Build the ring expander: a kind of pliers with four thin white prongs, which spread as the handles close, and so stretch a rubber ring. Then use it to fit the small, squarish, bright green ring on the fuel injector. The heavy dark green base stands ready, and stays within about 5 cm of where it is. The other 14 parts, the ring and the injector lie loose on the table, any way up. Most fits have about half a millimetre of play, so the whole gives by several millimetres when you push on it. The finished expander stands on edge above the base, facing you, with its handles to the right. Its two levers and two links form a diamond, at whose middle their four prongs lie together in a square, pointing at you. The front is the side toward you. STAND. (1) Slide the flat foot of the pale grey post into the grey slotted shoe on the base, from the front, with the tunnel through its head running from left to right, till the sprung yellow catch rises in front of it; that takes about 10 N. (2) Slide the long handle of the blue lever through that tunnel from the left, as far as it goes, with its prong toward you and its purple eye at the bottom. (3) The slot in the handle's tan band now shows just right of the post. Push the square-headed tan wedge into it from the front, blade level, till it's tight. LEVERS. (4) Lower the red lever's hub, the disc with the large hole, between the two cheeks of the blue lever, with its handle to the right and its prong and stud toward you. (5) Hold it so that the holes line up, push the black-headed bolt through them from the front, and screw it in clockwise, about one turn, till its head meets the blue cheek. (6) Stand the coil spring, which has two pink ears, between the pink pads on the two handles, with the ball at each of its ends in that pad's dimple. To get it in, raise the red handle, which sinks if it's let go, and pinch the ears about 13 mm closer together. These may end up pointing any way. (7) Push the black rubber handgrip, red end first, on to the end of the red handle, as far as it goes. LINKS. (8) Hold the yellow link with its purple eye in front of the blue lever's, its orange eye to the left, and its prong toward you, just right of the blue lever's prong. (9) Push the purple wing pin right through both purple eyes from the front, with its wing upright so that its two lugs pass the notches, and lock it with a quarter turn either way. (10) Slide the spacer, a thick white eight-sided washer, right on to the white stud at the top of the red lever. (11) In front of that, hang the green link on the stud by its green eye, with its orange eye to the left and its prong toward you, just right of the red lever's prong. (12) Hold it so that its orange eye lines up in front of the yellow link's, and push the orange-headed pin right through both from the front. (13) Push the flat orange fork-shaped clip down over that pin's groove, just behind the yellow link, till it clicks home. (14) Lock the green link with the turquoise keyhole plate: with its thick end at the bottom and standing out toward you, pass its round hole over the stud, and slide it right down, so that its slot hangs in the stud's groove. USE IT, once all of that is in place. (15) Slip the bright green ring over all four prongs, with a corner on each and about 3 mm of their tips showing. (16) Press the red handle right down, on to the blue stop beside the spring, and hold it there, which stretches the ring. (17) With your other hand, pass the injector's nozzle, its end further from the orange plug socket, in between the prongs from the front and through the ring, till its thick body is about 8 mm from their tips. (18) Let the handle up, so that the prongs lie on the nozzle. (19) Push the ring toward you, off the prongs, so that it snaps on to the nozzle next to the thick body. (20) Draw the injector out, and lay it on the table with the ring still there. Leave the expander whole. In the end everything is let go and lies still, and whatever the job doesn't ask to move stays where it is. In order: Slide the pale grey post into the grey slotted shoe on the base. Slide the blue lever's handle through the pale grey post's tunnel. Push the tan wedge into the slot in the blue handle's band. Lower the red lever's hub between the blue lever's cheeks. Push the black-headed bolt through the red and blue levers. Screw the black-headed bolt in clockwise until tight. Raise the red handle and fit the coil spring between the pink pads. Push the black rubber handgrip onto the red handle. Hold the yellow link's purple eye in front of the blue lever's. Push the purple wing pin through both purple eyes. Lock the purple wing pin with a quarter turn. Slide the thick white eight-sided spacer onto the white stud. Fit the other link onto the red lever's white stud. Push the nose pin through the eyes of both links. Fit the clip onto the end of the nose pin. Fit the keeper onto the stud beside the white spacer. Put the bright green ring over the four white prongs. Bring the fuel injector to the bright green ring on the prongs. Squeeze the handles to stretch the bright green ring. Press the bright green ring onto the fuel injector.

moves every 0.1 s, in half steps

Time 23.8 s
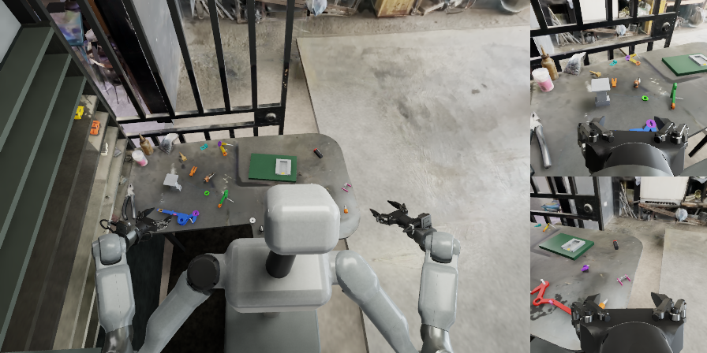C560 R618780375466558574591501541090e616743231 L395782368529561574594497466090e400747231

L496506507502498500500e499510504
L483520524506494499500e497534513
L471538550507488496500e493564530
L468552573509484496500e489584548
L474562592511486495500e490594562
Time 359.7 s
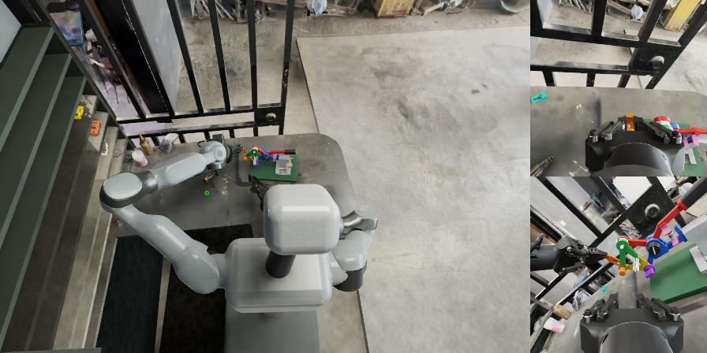C560 R483787414459533585574566510026e601785351 L473779447526572564596472493014e391693343

L506514499
L506516499
L506514499
L505512497e495516503
L505512497e495516503
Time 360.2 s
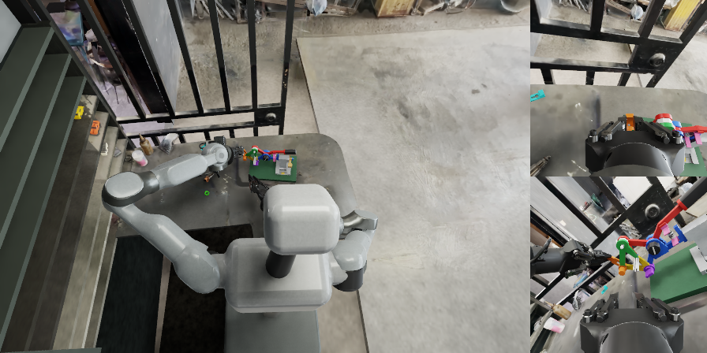C560 R483787414459533585574566510026e601785351 L474782447526572564596472493014e391695345

L506512499
L504510499
L504506499
L504506499
L504508499
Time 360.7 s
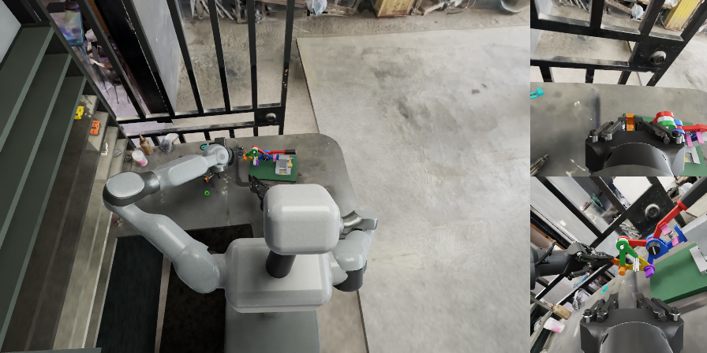C560 R483787414459533585574566510026e601785351 L475784447526572564596472493014e391697345

L503510497
L503510497
L503512497
L503514497
L503512495e497514503
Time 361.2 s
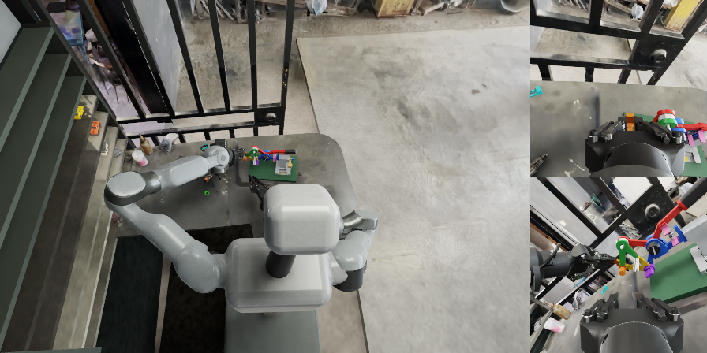C560 R483787414459533585574566510026e601785351 L475786447526572565596472493014e391697346

L503510495498502499490e494514501
L503510493
L503508493
L503508493
L503508493
L503508493
L503508495
L503506495
L501506496
L501506496
L501504498
L500500500500500500490
L500500500500500500514
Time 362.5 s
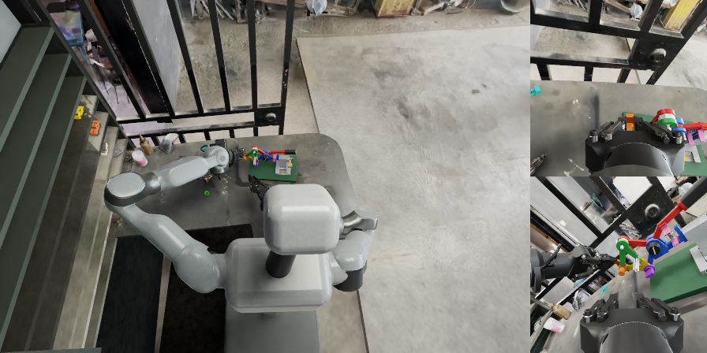C560 R483787414459533585574566510026e601785351 L475786447527572564595471493014e390699346

L500500500500500500510
L500502500500500500507
hold
hold
hold
R512502497 L499492494
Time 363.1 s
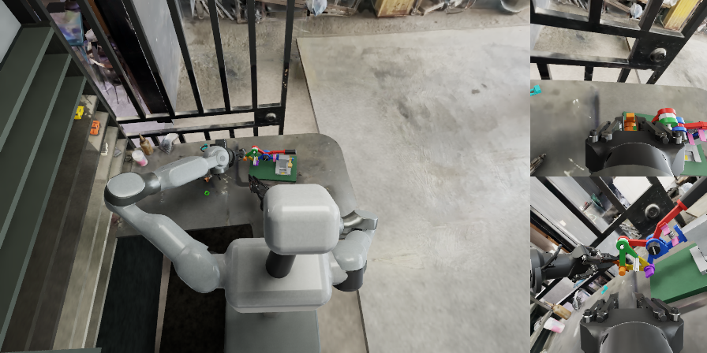C560 R483787414459533585574566510026e602785350 L475786447527572564595471493022e390699346

R523504493 L495486489
R531506493 L493482487
R533506492 L493482487
R533506492 L494482485
R523506495 L496488491
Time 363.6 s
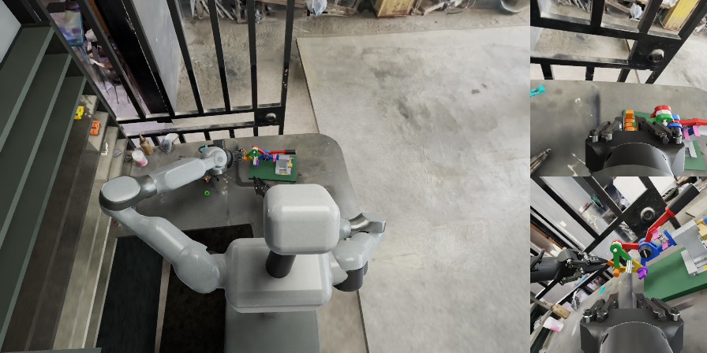C560 R489787412459533585574566510026e609783347 L474783443527572564595471492022e388698342

R523506495 L496486491
R527504492 L493480489
R533506492 L493476487
R533506492 L495476487
R535506492 L495476487
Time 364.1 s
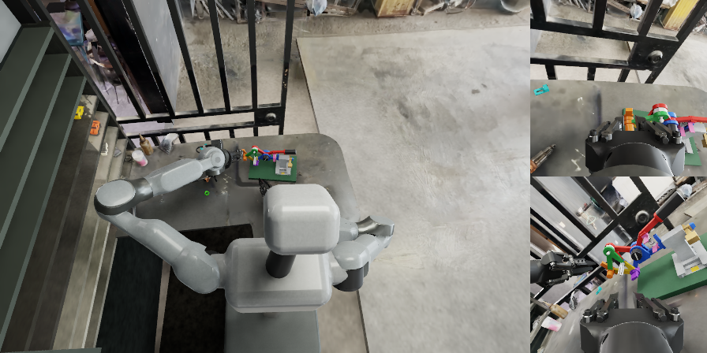C560 R495788410459533585574567510026e615781343 L472779440527572564595471493022e386697339

R525504494e525496476 L496480493e489510488
R514504499e511502485 L497478497e489510490
R504502499 L497474497500498498500
L495470497497496497500
L496476499
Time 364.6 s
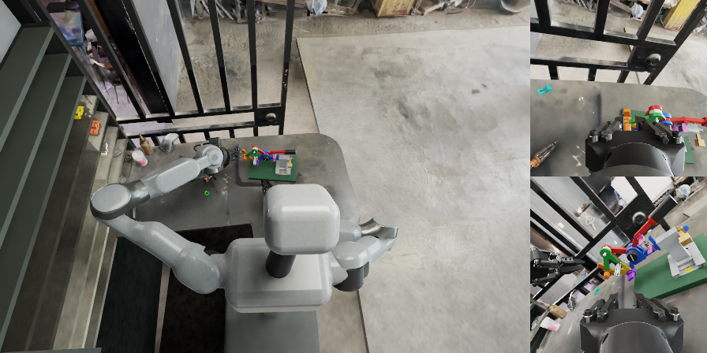C560 R497788409459533585574567510026e618781340 L472773439527573563595470494022e384698336

L488490509496492493514
L477504514492486485514
L475504518493486487509
L479508515491486488500
L479510517491484486500e490530500
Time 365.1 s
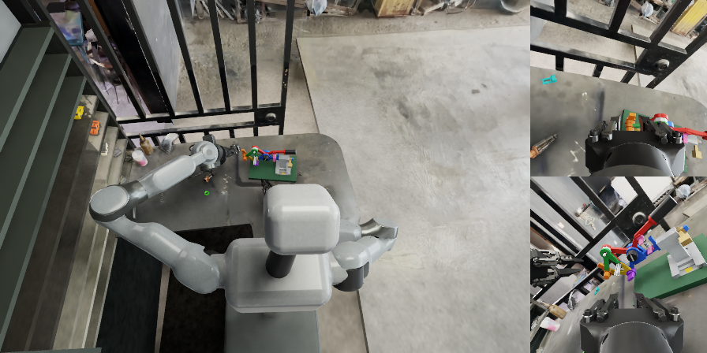C560 R498788409459533585574567510026e618781340 L468774441528574561591460506035e382700335

L475514518491482486500e487536499
L480510513493488489500
L480508513493488489500
L479510515491484486500
L475512518491484486500
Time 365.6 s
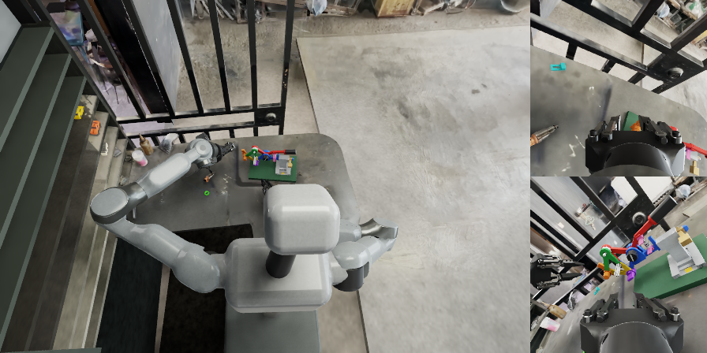C560 R498788409459533585574567510026e618781340 L463778444529576559584451521035e381706335

L481508515493488489500e492532500
L481508515493486489500e490538500
L481512515491484486500
L475512518491484486500
L479508515494488491500
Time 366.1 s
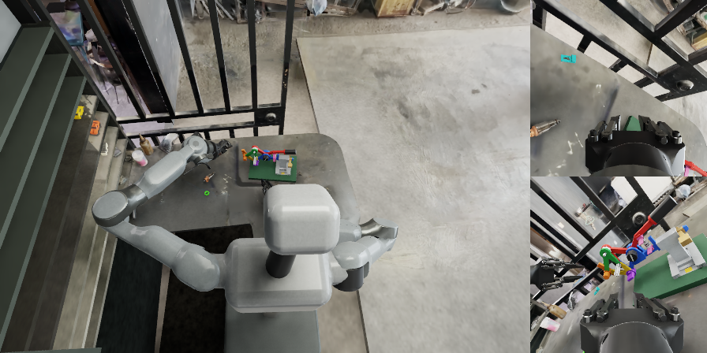C560 R498788409459533585574566510026e618781340 L459780447530577557576445534035e379713335

L482510512491488490500
L480510513491484486500
L475514516490482484500
L482510512493488489500
L485508514491486490500
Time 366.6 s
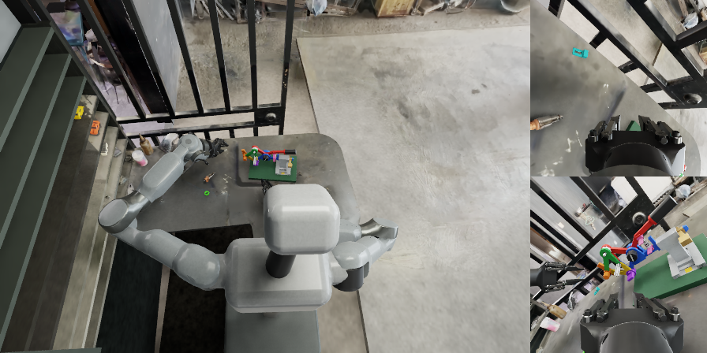C560 R498788409459533585574566510026e618781340 L454784450531578554565441548035e378730336

L479510515489484488500e510570506
L479514517490484484500
L482510512493488489500
L484510512491486490500
L483510514489484488500
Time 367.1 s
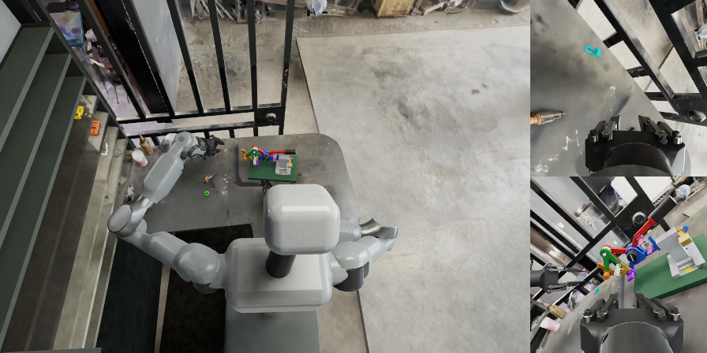C560 R498788409459533585574566510026e618781340 L449787453532580552552440561035e381744337

L479516515489482486500
L484510512493486489500
L484510512491488490500
L480512513489486488500e521542511
L477514516489482486500
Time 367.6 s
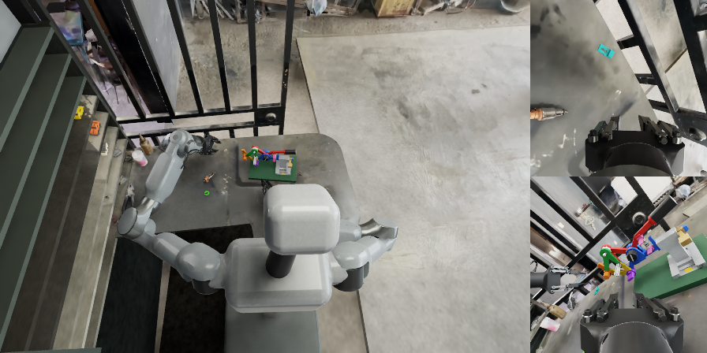C560 R498788409459533585574566510026e618781340 L445790457533581549537441572035e385753339

L482512512491486490500
L484510512492486492500
L482512512489484490500e524534513
L478516513489484486500e528538514
L484512512491488490500
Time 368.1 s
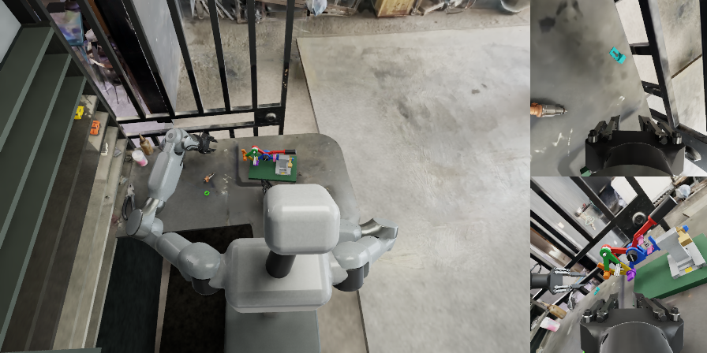C560 R498788409459533585574566510026e618781340 L441793460535582546522445580035e389760342

Re500506492 L480512511490486492500
Re500506492 L481510515489484490500
L477510516489482488500e531532517
L482508512491486490500e532536515
L488510511491486488500
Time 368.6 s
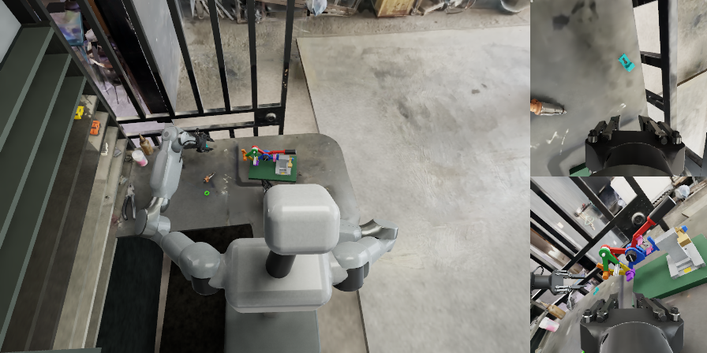C560 R498789409459534585574566509026e618781339 L436796463535583544507451587035e394765345

L478514513489484490500
L479514515489482490500
L484508512492486492500e526518516
L486506511490488492500e529520520
L485512514489484488500
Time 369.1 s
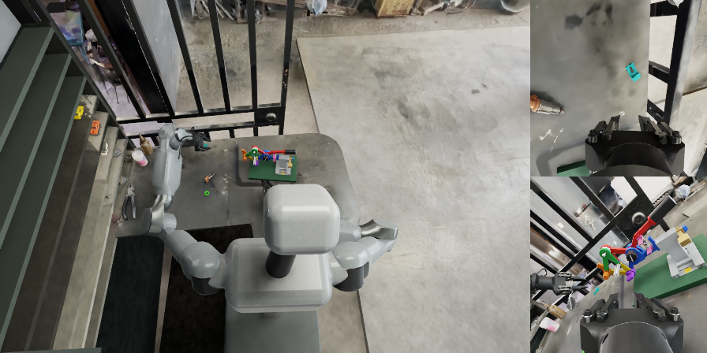C560 R498788409459533585574566509026e617781339 L432800466536584541492459591035e399767348

L477514514487482489500
L482508510492486492500
L484506512492486492500
L483510514489484490500e525504521
L479512515487482489500e528504524
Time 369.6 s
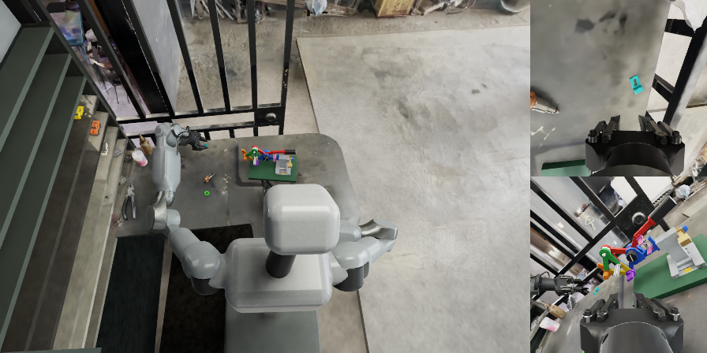C560 R498788409459533585574566510026e617781339 L427803469537585538476469592035e403767352

L486508511491486490500
L484506512492488494500
L484508512492486494500
L486508511490486492500
L486510509490488494500
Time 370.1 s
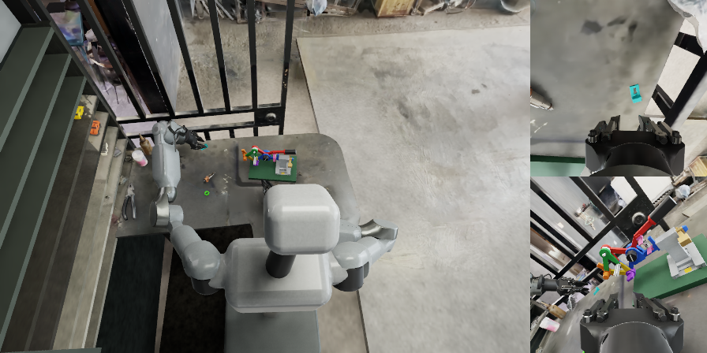C560 R498788409459533585574566510026e617781339 L423806471538585536463478590035e406766356

L490506509492490494500
L489506507495492495500
L489506507495492495500
L492504508495492495500e516496515
L494504508495492495500e518496514
